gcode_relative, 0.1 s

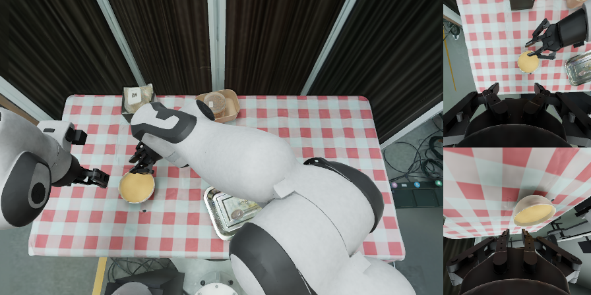R 411 310 97, -32 70 -64, -94 -30 14, 30. L 306 361 247, 0 0 -100, 5 -100 0, 84. Camera 177 -2 897, 37 5 -93, 11 -99 -1

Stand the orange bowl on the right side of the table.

T1 G91 G1 X-0.1 Y0.1 Z-5.1 A0.0 B0.0 C0.0 S29.8
T2 G91 G1 X0.0 Y0.0 Z0.0 A0.0 B0.0 C0.0 S83.6
